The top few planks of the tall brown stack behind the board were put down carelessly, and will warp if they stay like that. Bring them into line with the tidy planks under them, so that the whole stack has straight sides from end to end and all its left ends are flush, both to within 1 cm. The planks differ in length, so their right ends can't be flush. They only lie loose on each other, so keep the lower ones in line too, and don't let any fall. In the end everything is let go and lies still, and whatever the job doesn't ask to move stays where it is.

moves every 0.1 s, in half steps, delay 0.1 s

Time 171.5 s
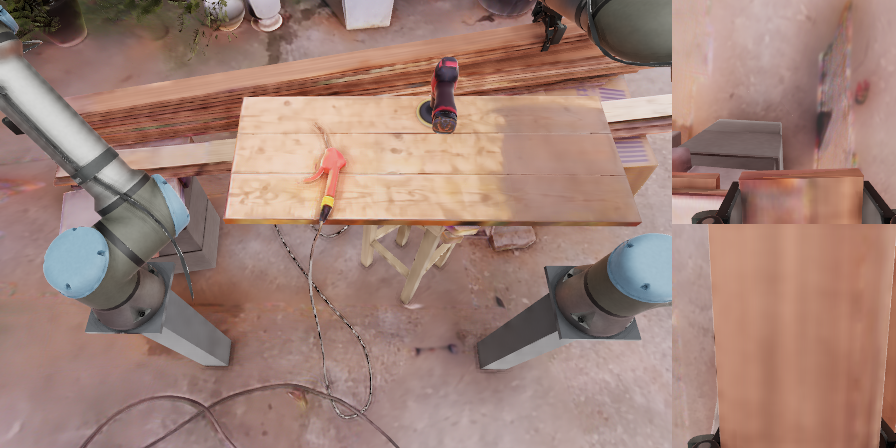C563 R653733528500600500519500402078 L275739456500600500486500599074

R535504498 L533496516
R535508498 L533496516
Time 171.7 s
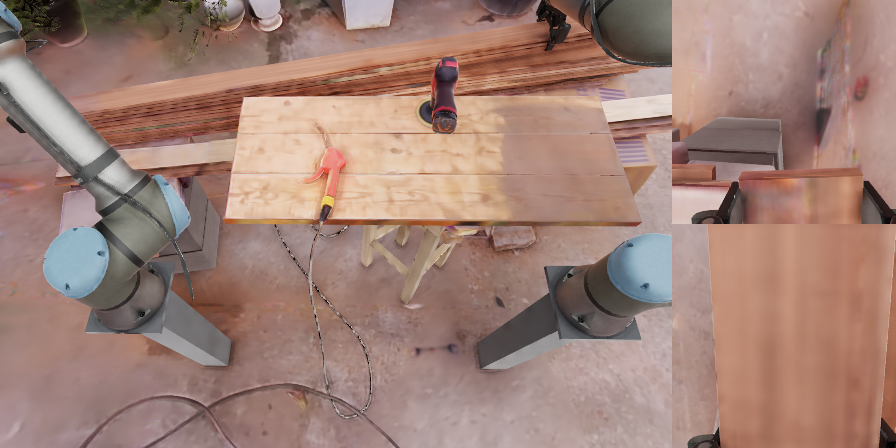C563 R656732528500600501519501402078 L278739457500600500487500599074

R535508498498502500490 L531496516
R533510498 L531496516
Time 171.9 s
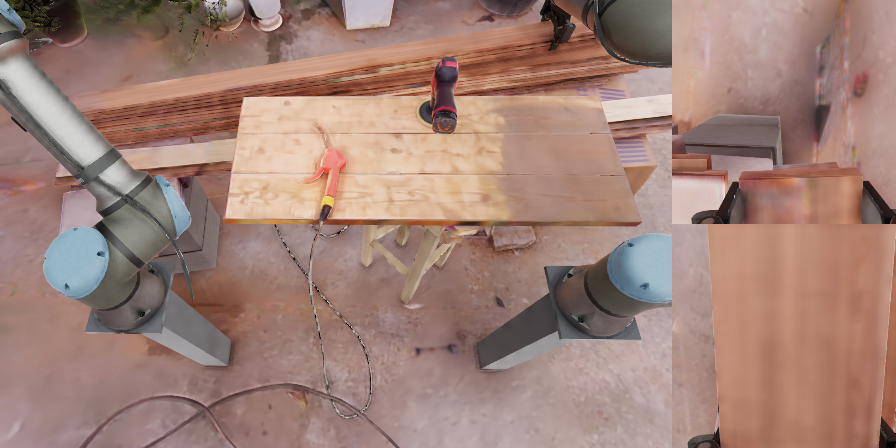C563 R659732528500600501519501402078 L281739458500600500488500599074

R534508496 L531496518500502500490
R530508497 L527496515
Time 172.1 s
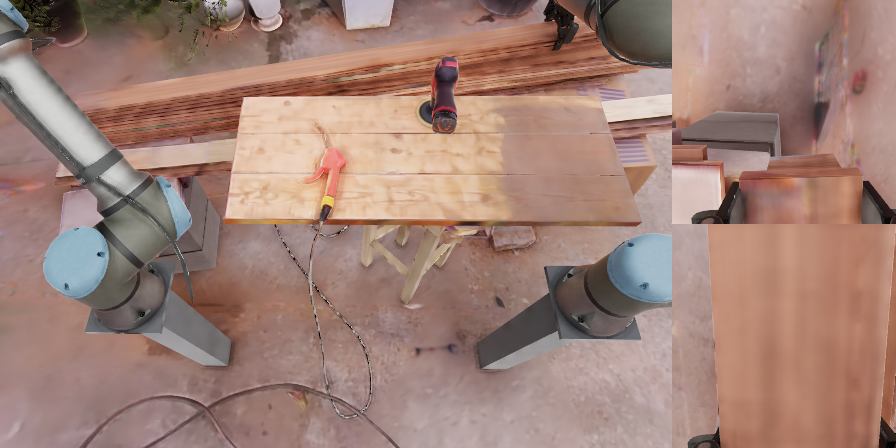C563 R662732528500600500518500402078 L283739460500600500488500599074

R523508497 L522496512
R513510497 L513496505
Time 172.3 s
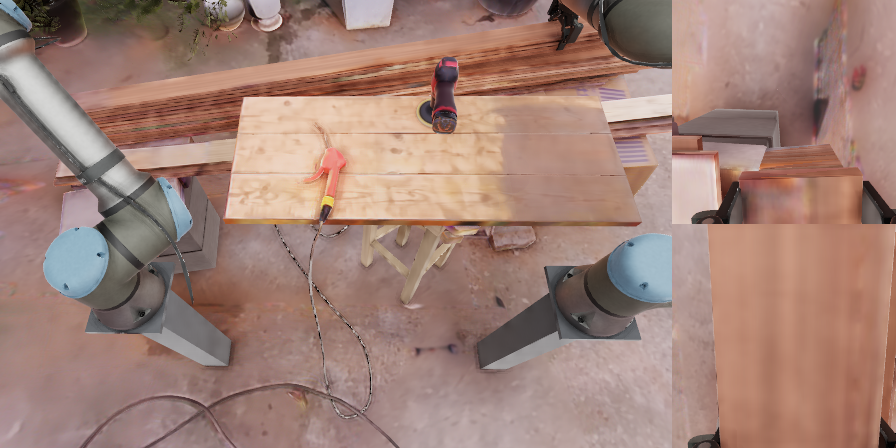C563 R664732528500600500518500402078 L285739461500600499489501599074

R507508498 L508496502
R503508497 L504496501
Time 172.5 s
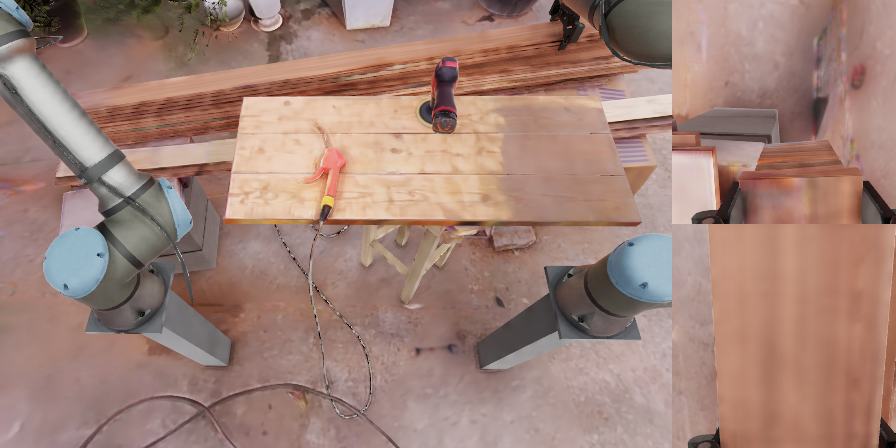C563 R665732528500600501518500402078 L286739461500600499489501599074

R503508497 L502496500
R503508497 L502496500
R503508497 L502498500
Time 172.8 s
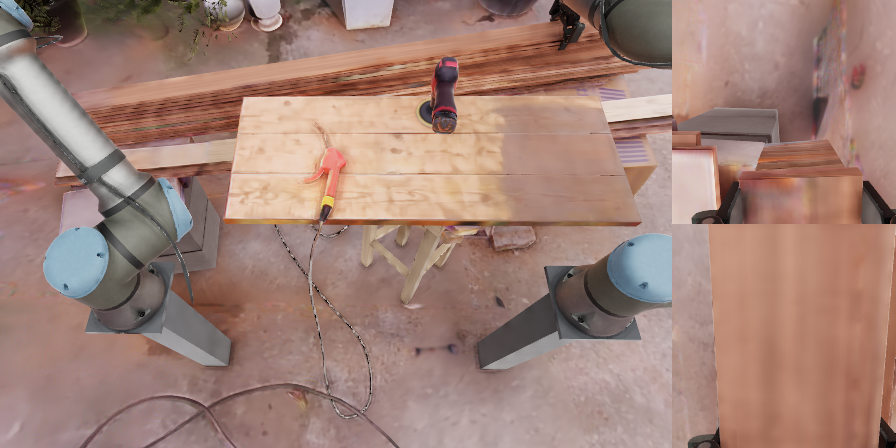C563 R665732528500600500518500402078 L286739461500600499489501599074

R500508498
R500506498
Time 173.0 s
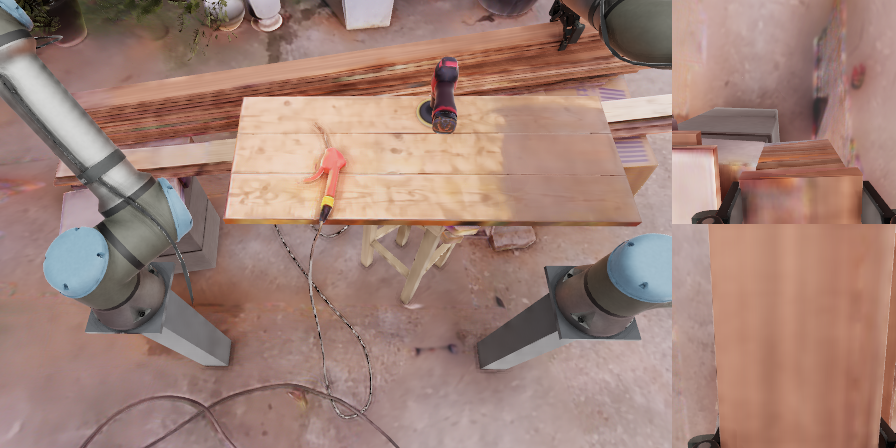C563 R666733528500600500518500402078 L286738461500600499489501599074

hold
hold
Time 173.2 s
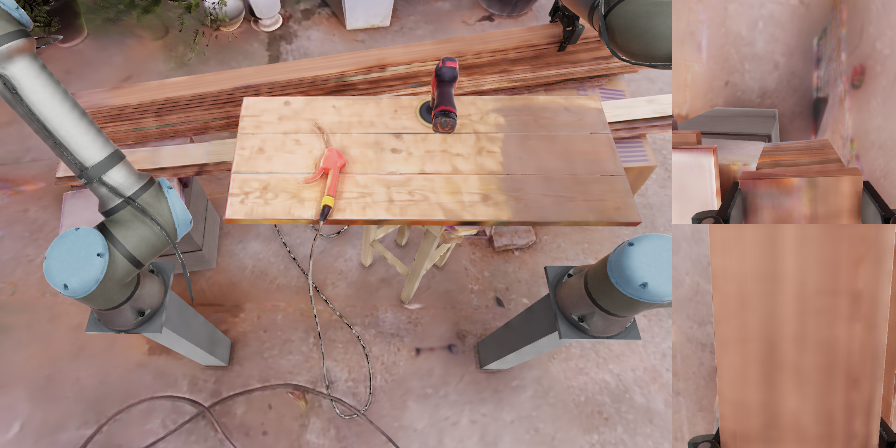C563 R666733528500600500518500402078 L286738461500600499489501599074

hold
R506500501 L508500502
R512500501 L512500503500502500490
R522500503 L521500505
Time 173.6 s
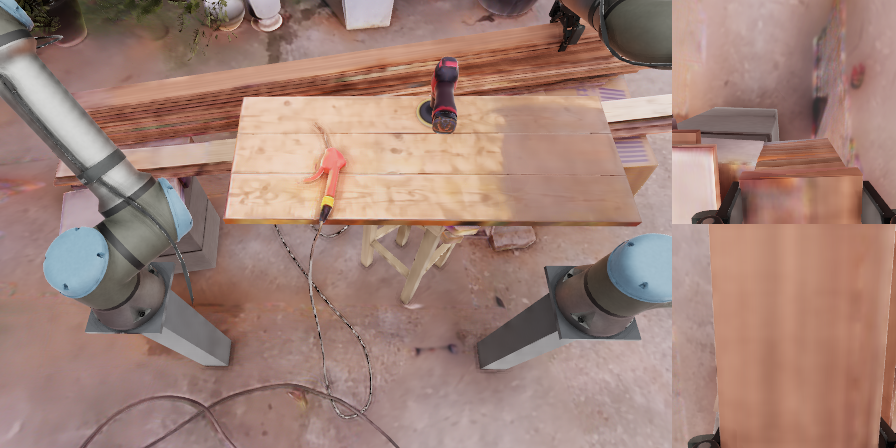C563 R666733528500600500518500402078 L287738461500600500489500599074

R526500504 L527500507500504500490
R530500505 L532500506
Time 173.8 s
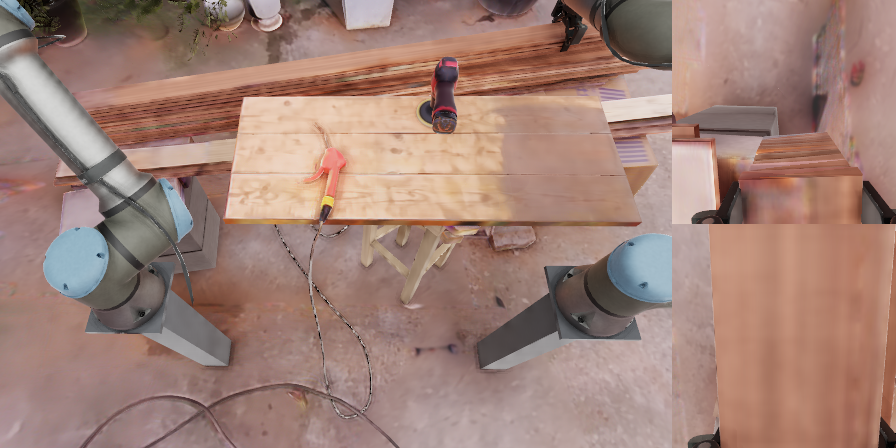C563 R668733528500600500518500402078 L289738462500600500489500599074

R530500505 L532500506
R523500506 L524500504
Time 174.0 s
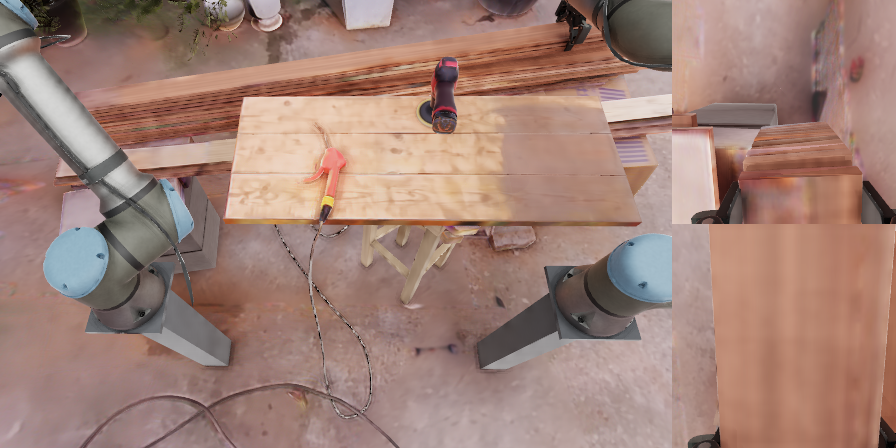C563 R671733529500600500518500402078 L292738462500600500490500600074

R519500505 L519500505500502500490
R508500502 L510500502
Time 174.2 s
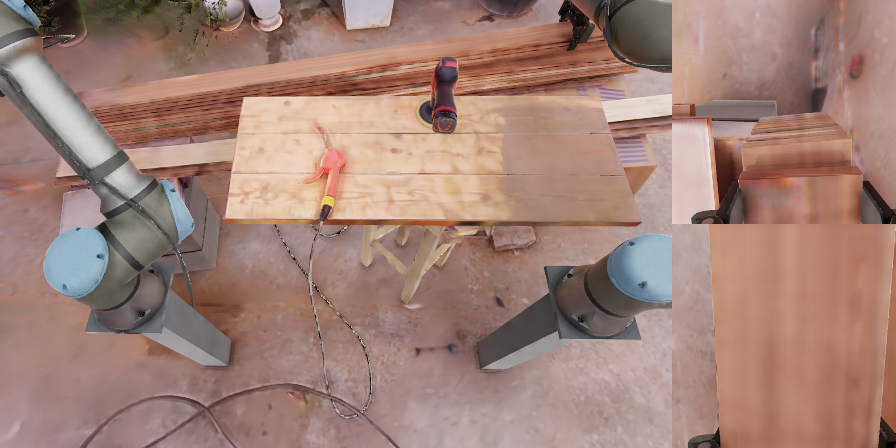C563 R674733529500600500518500402078 L294738463500600500490500600074

L504500501
hold
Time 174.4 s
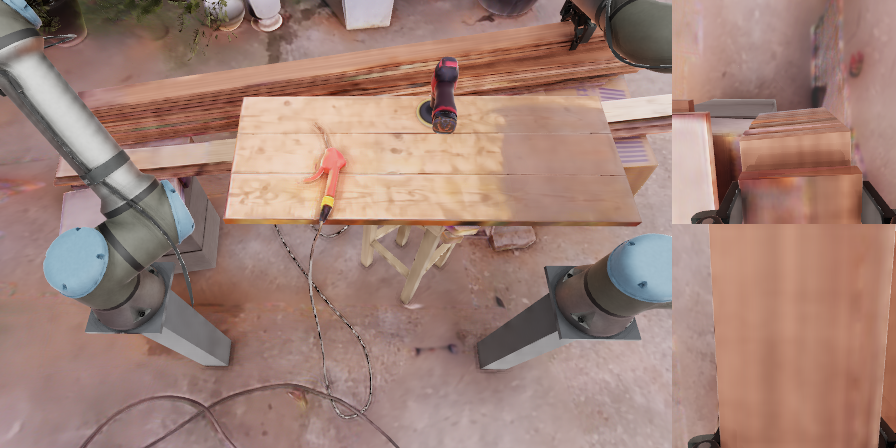C563 R674733529500600500518500402078 L295738463500600500491500600074

hold
R488500497500502500490 L490500498
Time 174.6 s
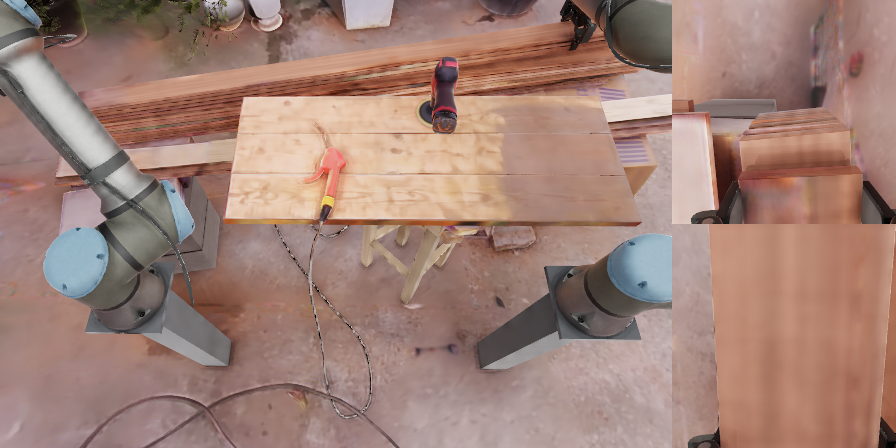C563 R674733529500600500518500402078 L295738463500600500491500600074

R479500495 L481500495
R471498493 L470500495
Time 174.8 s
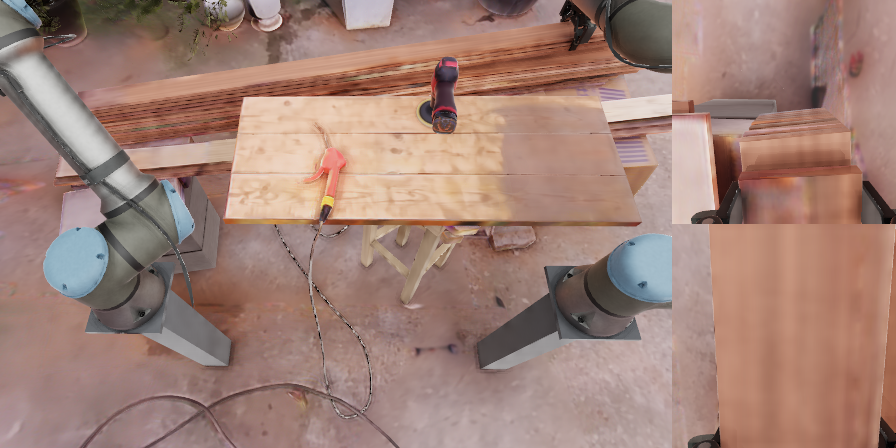C563 R673734528501600499517499401078 L294738463500600500491500600074

R470492497 L470504495500498500490
R482492498 L481510495
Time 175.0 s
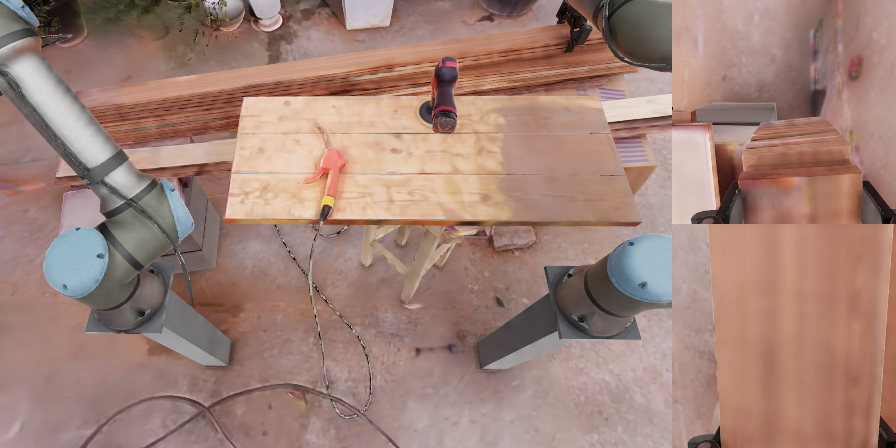C563 R671734528501600499517499401078 L292738463500600500491500600074

R492492500 L490514498
R499492504 L498514500500498500514
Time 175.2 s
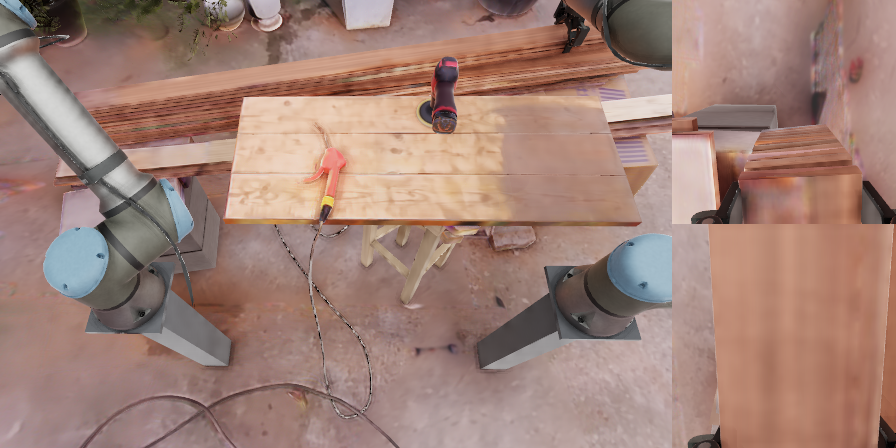C563 R670734527501600499517499401078 L290738462500600500491500600074

R500494502 L498510500500498500514
R500496502 L498496500500494500514
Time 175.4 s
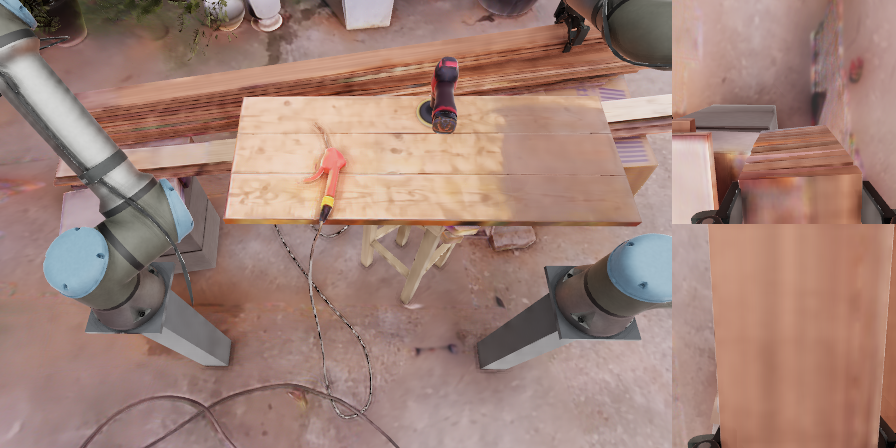C563 R670734527501600499517499401078 L290739462500600500490500600078

L500486498498490500506
L513484499498488500500
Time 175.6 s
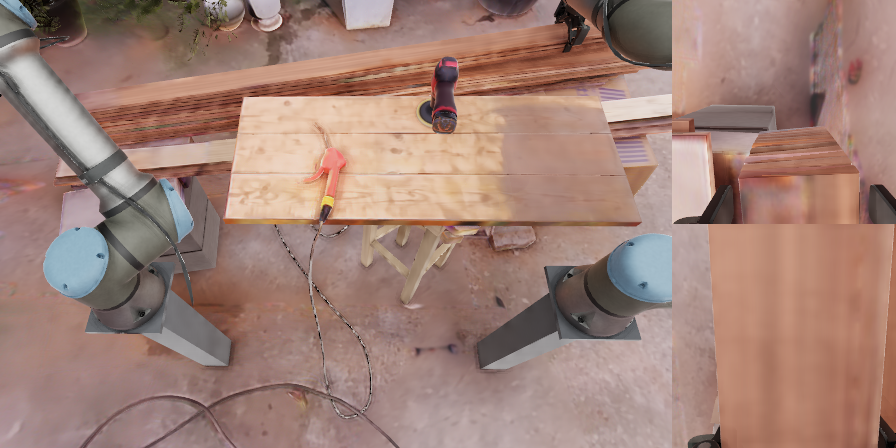C563 R670734528501600500517500401078 L290738462500600500489500599088

L524486502500490500500
L547496503500494500500
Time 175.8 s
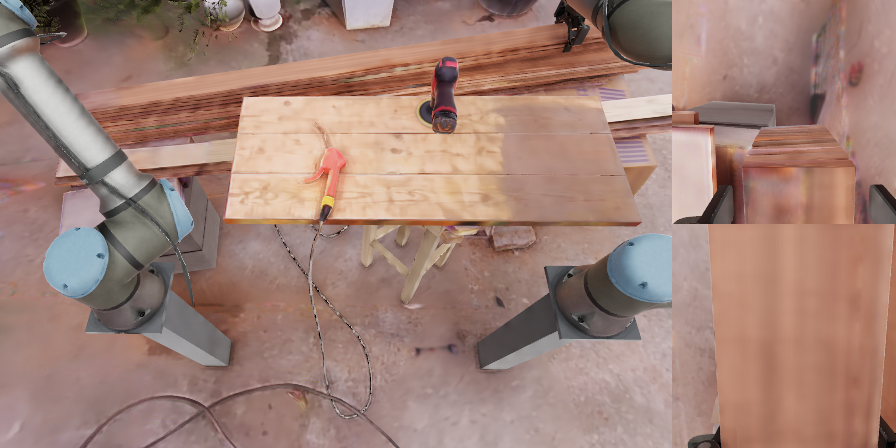C563 R670734528501600500517500401078 L291737463500600500485500599087

L558500506
L570504509
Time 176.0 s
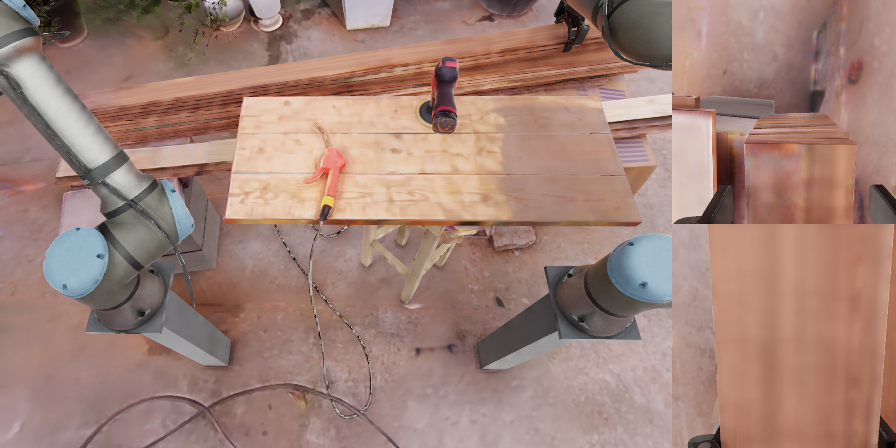C563 R670733528501600500517500401078 L296736463500600500484499599087

L572504509
L574504508
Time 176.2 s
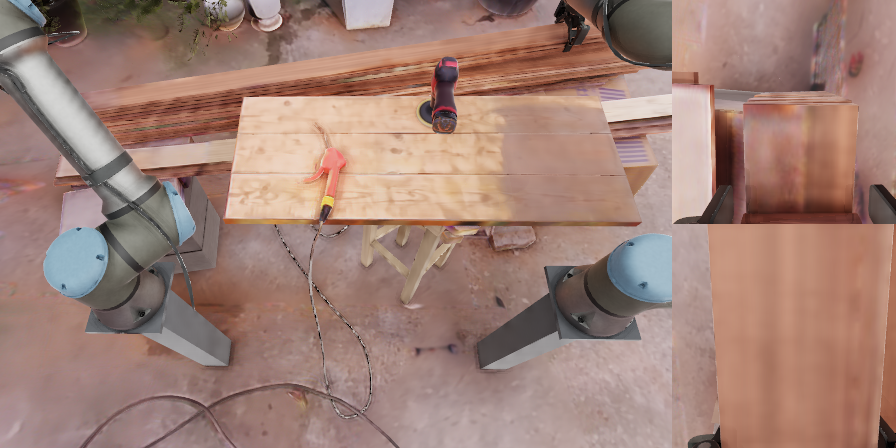C563 R670733528501600500517500401078 L302736464500600500484500599087

L574504508
L552502505
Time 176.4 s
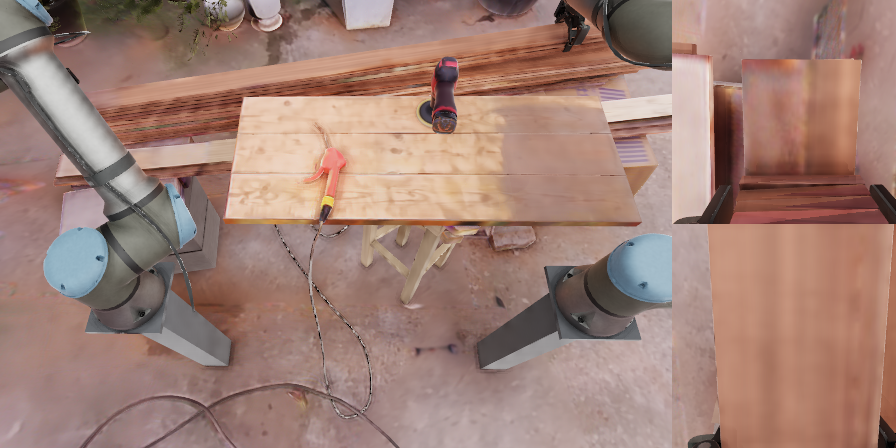C563 R670733528501600500517500401078 L309736465500600500484500599087

L532502504
L511504498498498500476
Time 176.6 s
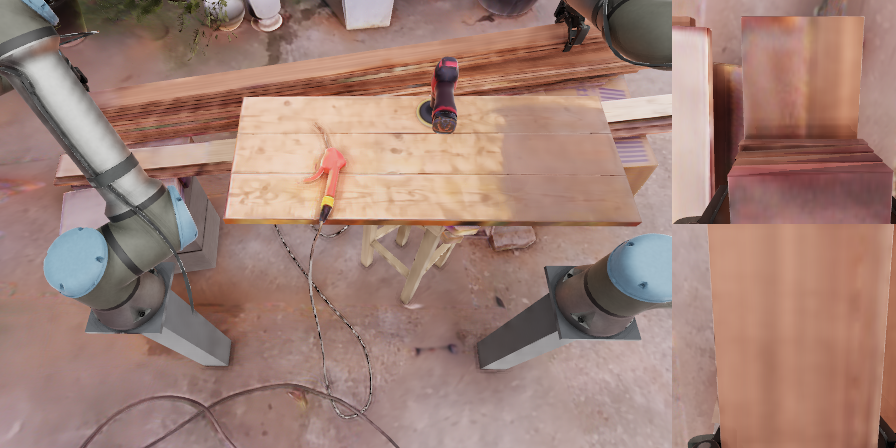C563 R670733528501600500517500401078 L313736466500600500484500599087

L505504497498498500476
L501504496498498500477
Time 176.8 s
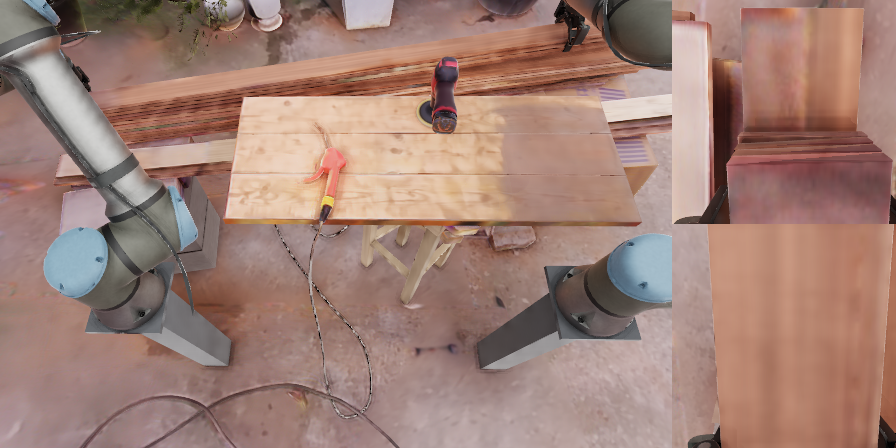C563 R670733528501600500517500401078 L314736466500600500483500599082

L501504496499500498486
L501504496499500498486
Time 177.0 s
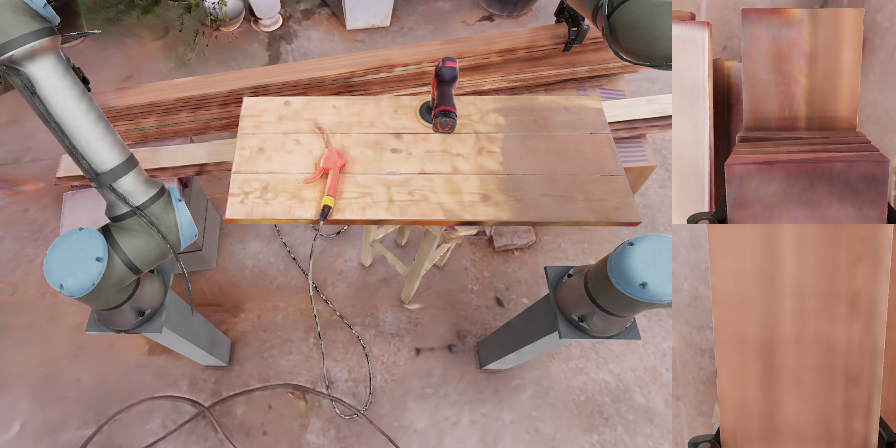C563 R670733528501600500517500401078 L314736466500600500483500599077

L501504496499500498486
L501504496
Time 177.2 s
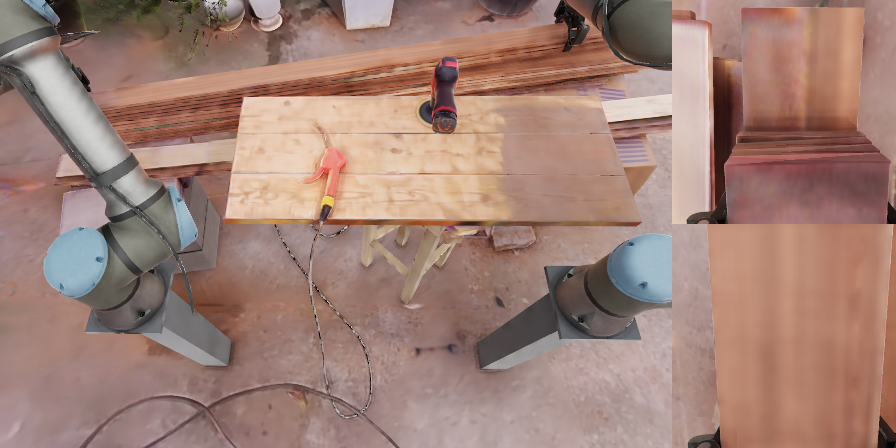C563 R670733528500600500517500401078 L314736466500600500483500599078

L500504498
L500504498
L500504498
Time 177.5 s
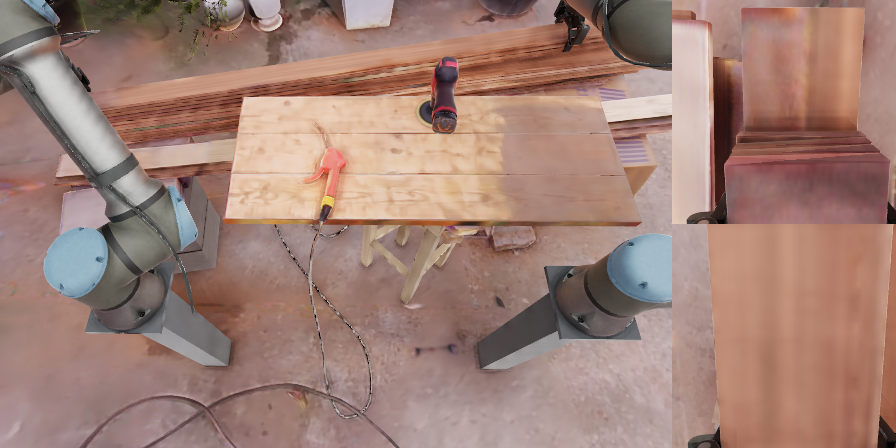C563 R670733528500600500517500401078 L314736466500600500483500599078

L500504498
L500504498
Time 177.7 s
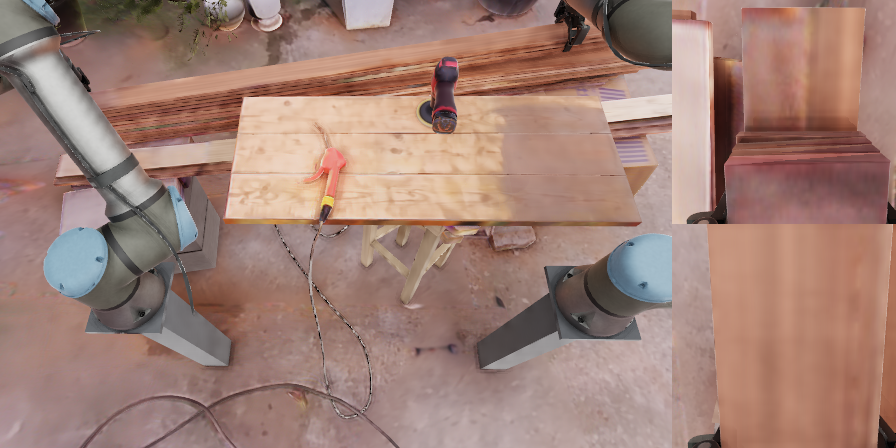C563 R670733528500600500517500401078 L314736466501600500483500599078

L500504498
L500504498
L500504498
L500502498
R500498500 L500500498
L500498498
R500496500 L500494498
L500490498
R500496500 L500488498
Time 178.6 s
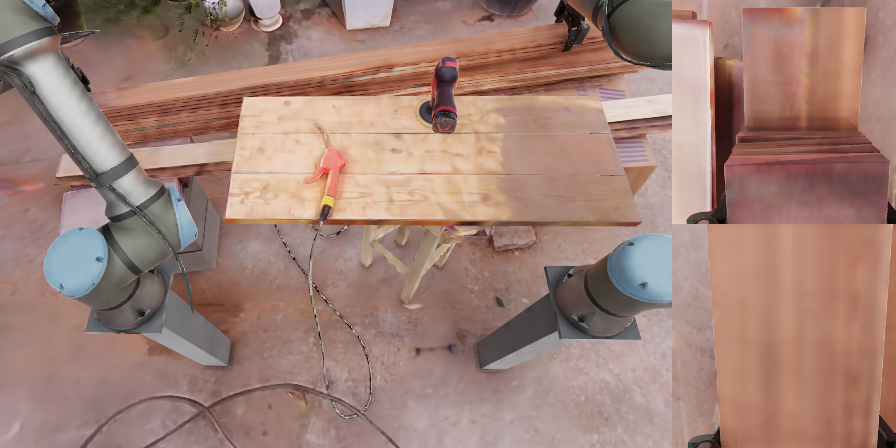C563 R670733528501600500517500401078 L314736466501600499483501599078

R495496497 L494486501
R490496491 L487488501
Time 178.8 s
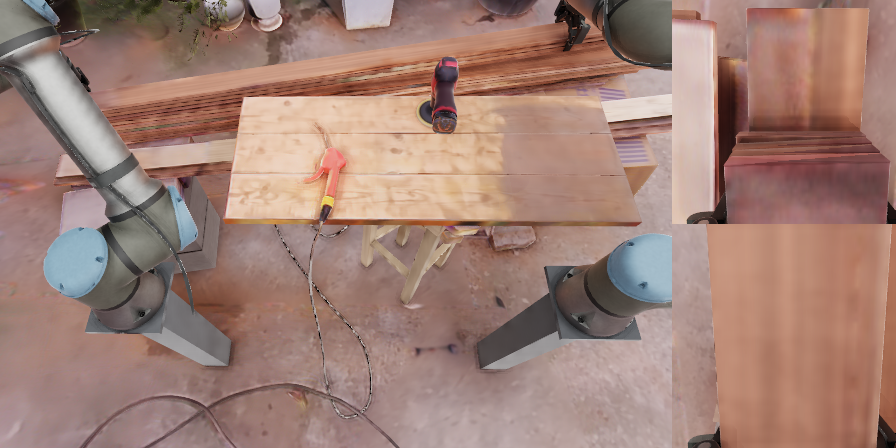C563 R670733528501600500517500401078 L315735465501600499483501599077

R479498485 L478490499
R476502482 L471492499
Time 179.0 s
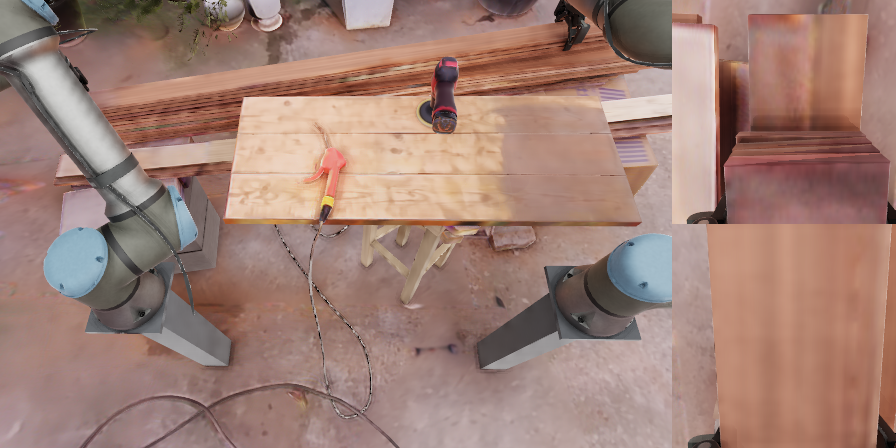C563 R668732527501600500517500401078 L313734465501600499483501599077

R472502479 L467494498
R473504477500502500490 L469496499501502502490
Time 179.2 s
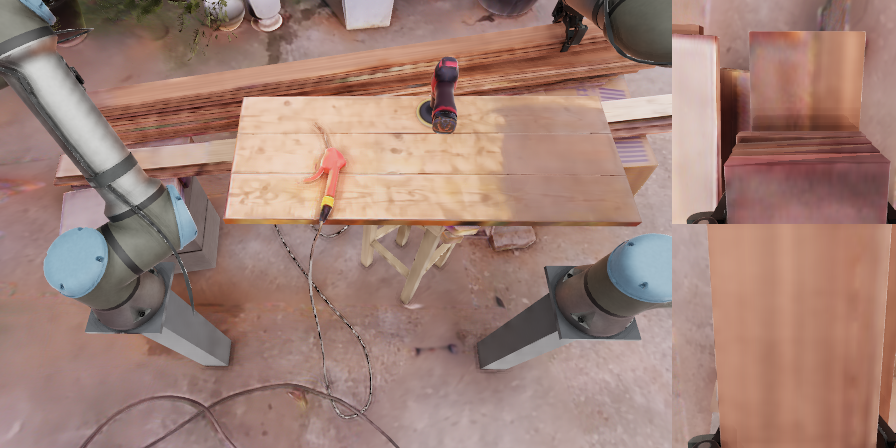C563 R666732526501600500517500401078 L311734465501600499483501599078

R473502477 L470498497
R472502479 L469498499
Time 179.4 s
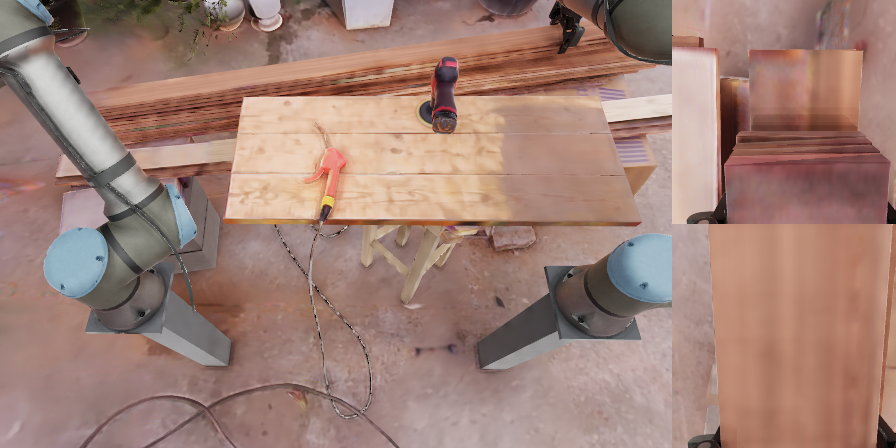C563 R664732523501600500516500401078 L308734464500600499484501599078

R472502481 L469498499
R472502479498502500490 L467498498
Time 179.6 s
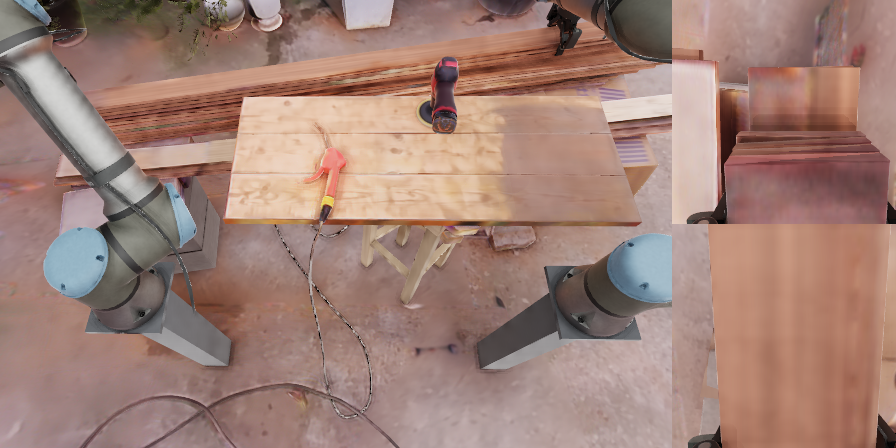C563 R661732522500600500516500401078 L305734464500600500484500599078

R471502476 L468498496
R473502477 L467498498502502500490
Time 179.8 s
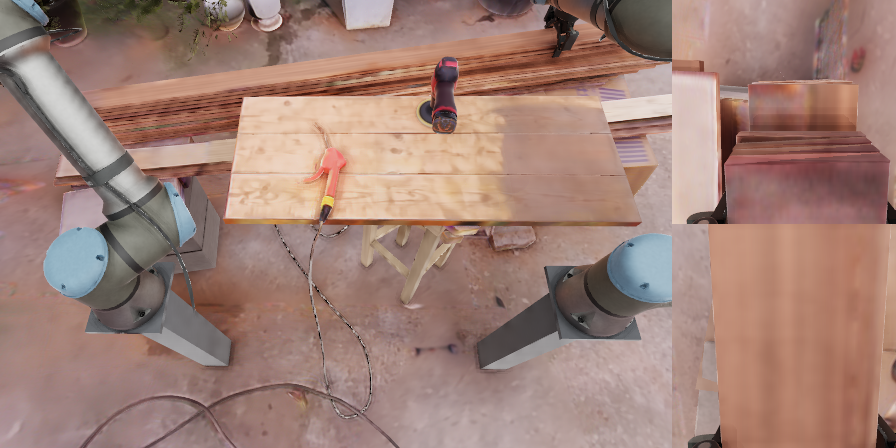C563 R659732520501600500515500401078 L303734464500600499484501599078

R473504477 L470498497
R472504479500502502490 L469498499
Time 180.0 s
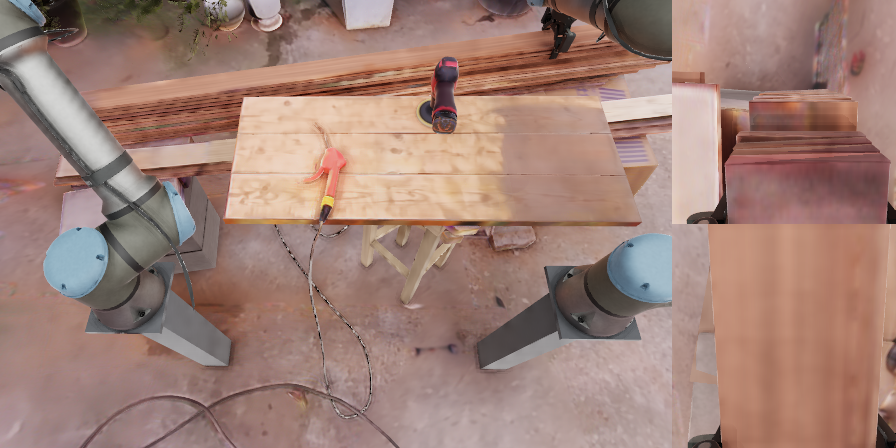C563 R656732518501600500515500401078 L300734463500600500485500599078

R478508482 L473500500
R483512486 L480502499
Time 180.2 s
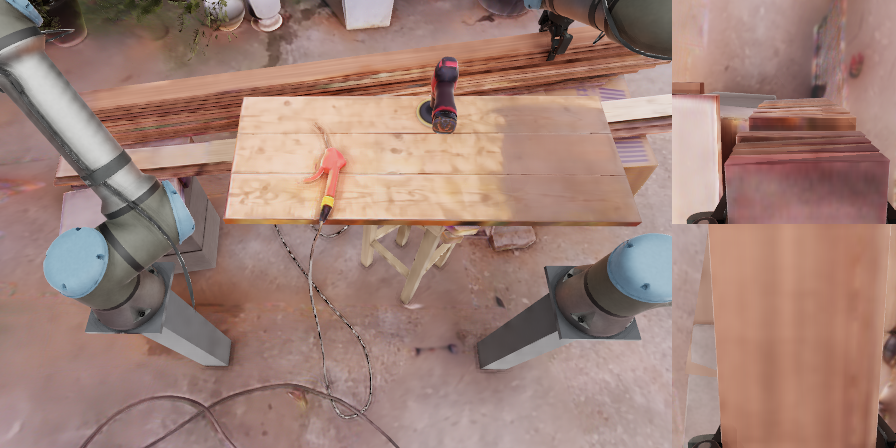C563 R654732516500600500515500401078 L297734463500600500485500599078

R492518492 L490508500
R497520495 L494510501
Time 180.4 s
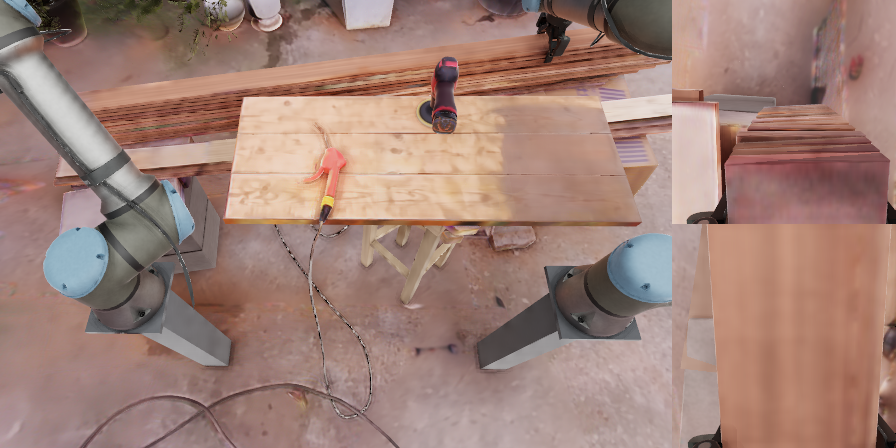C563 R652733515500600500514500401078 L296734463500600500485500599078

R499516498 L497506503
R501516496
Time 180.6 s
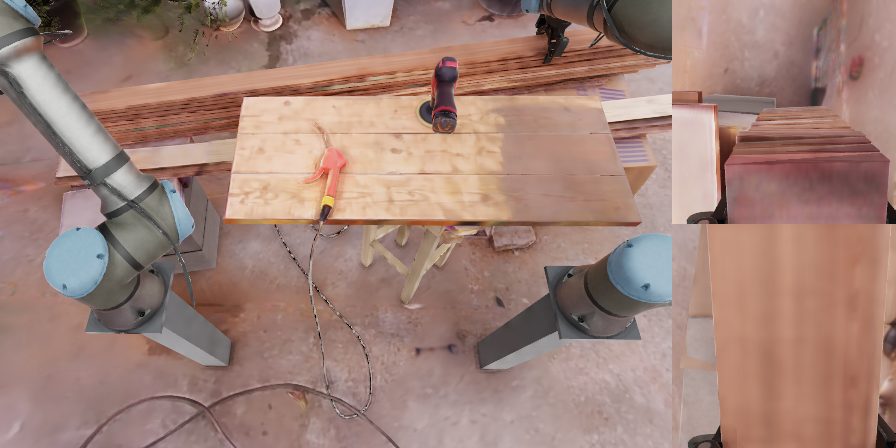C563 R652733515500600500514500401078 L296735463500600500485500599077

R501510496
R501510496
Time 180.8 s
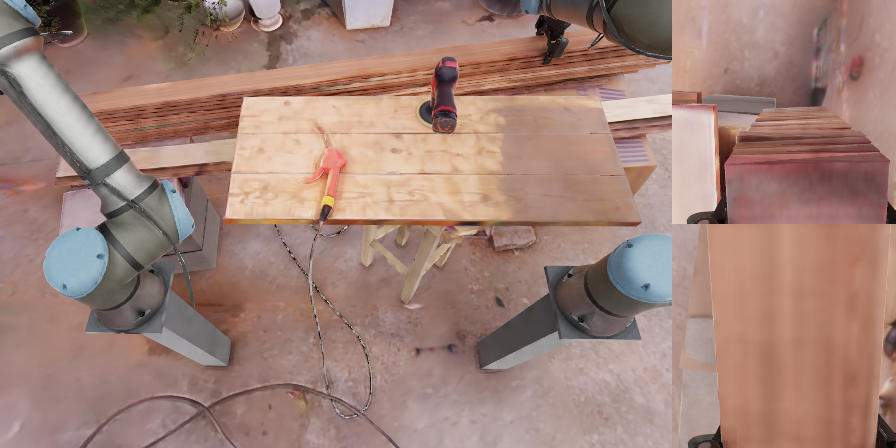C563 R652734515500600500514500401078 L296735463500600500485500599077

R501510496
R501510496
R501506496
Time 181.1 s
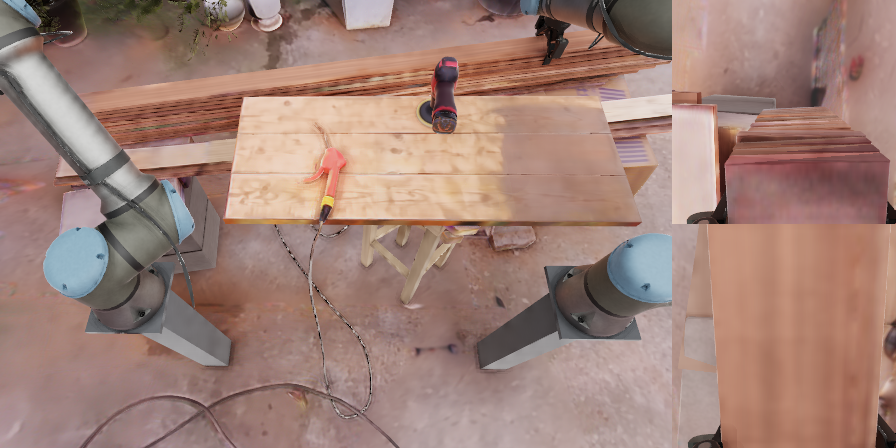C563 R652734515500600500514500401078 L296735463500600500485500599077

R500504498
hold
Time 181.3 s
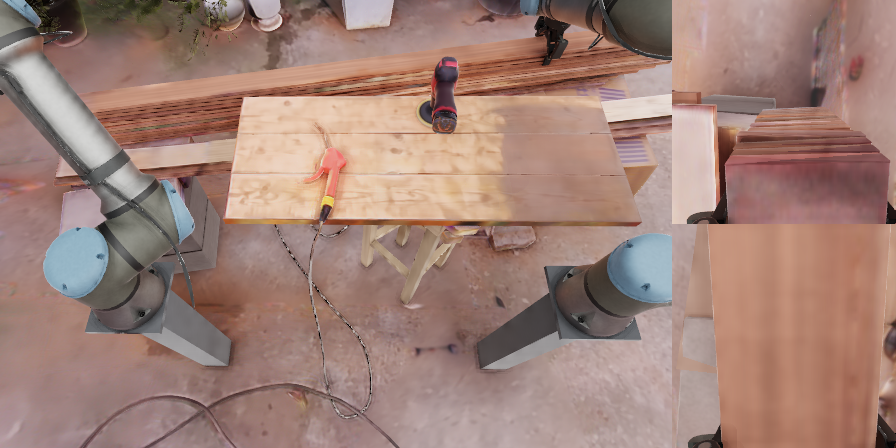C563 R652735515500600500514500401078 L296735463500600500485500599077

hold
hold
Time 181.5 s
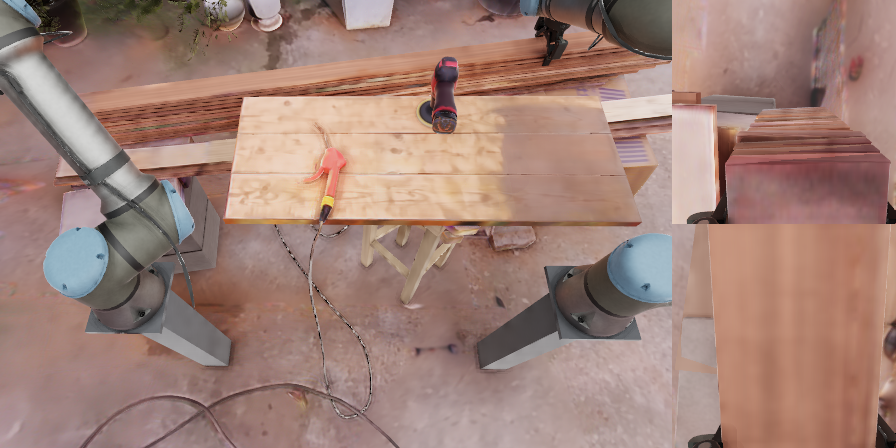C563 R652735515500600500514500401078 L295735463500600500485500599077

hold
R500502500500500498514 L500502500500502500514
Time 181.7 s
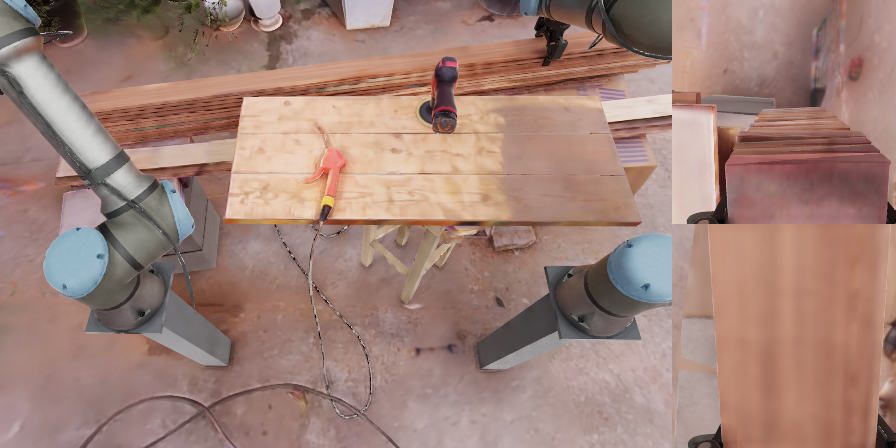C563 R652735515500600500514500401078 L295735463500600500485500599077

R500504500500500498510 L500504500500502500510
R500490500500500500510 L500490500500500500510
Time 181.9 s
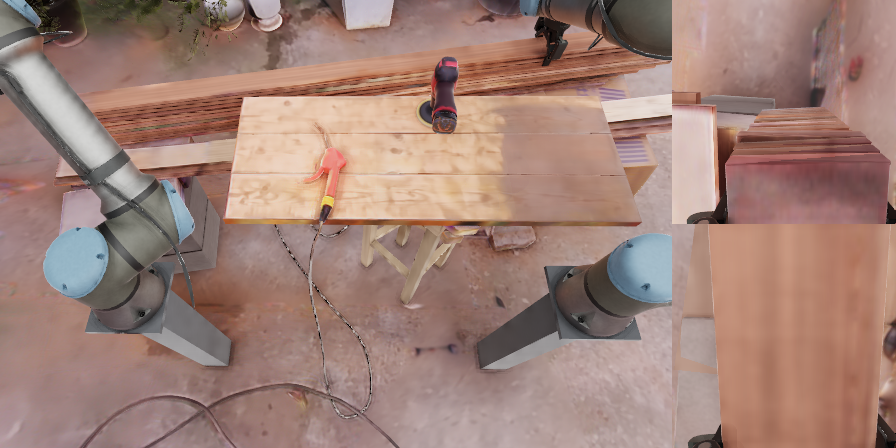C563 R652735515500600500514500401081 L295735463500600501486499599080

R500474498 L503476497
R500444498 L503446497
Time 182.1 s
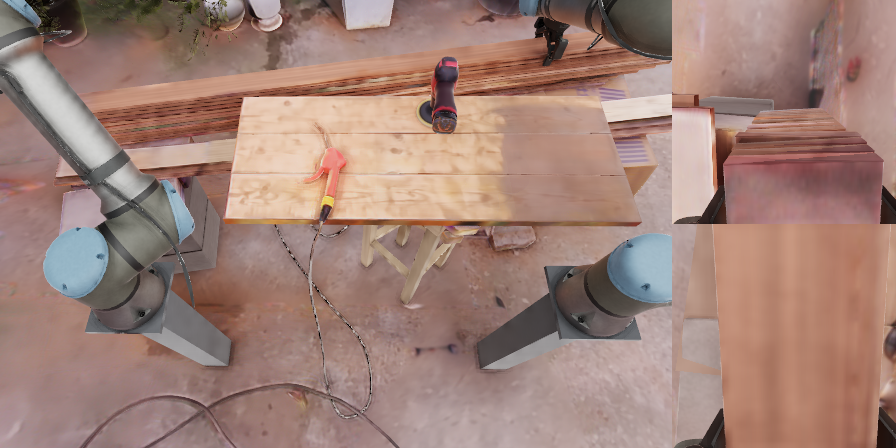C563 R652734515500600500514500401087 L295734463500600501485499599087

R500424498 L503424497
R496398493 L514400493
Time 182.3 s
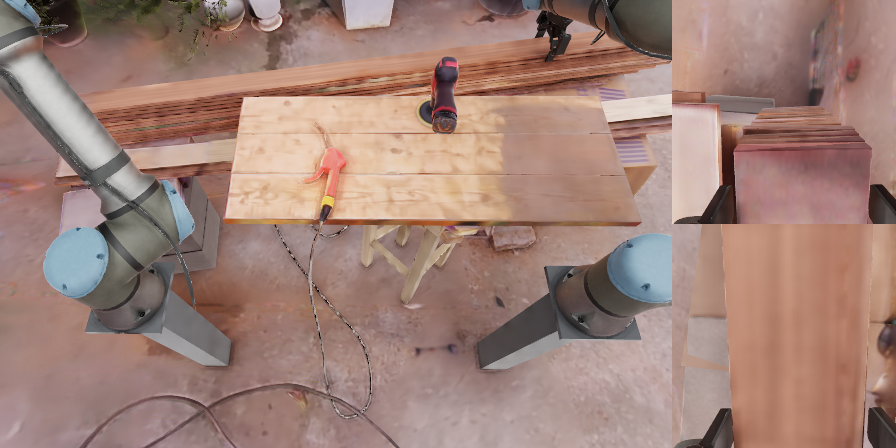C563 R652729515500600500514500401087 L295729463500600501485499599087

R489386485 L528388488
R481392477 L545396484
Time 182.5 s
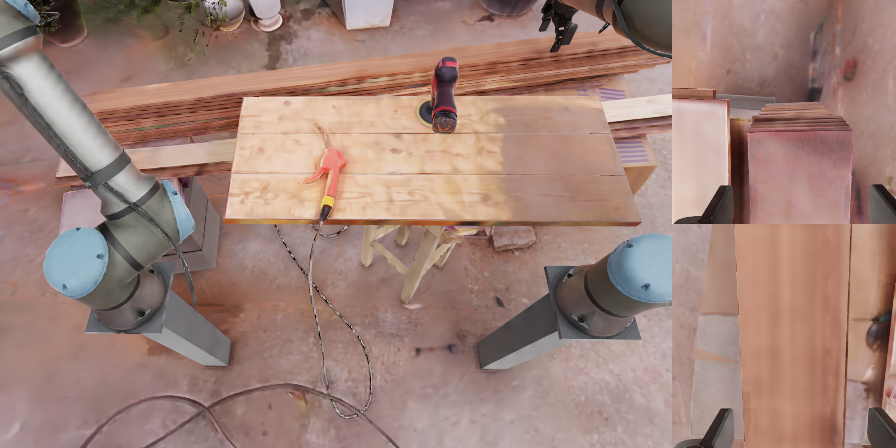C563 R652719514500600500514500401087 L296719463500600501485499599087

R476408472 L556410481
R481442475 L549442483
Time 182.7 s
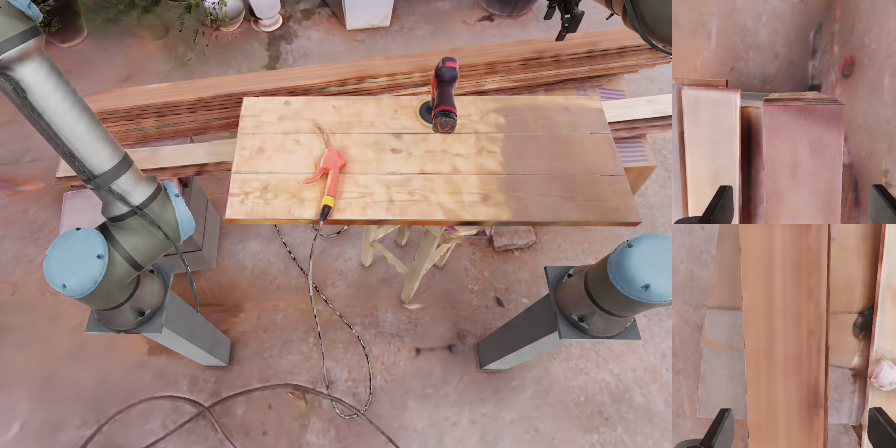C563 R650709513500600500514500401087 L300709462499600501485499599087

R486462480 L536462486
R493486488 L518488492
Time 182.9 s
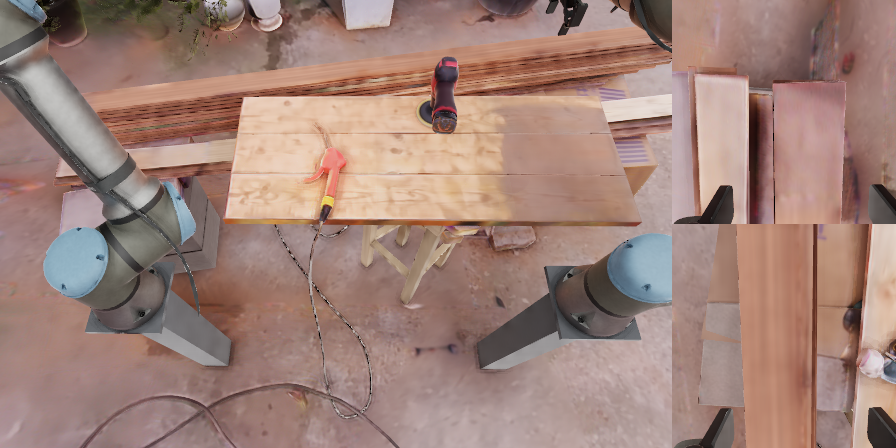C563 R649704511500600500514500401087 L304704460499600501485499599087

R496494493 L512498493
R499502498 L505504495
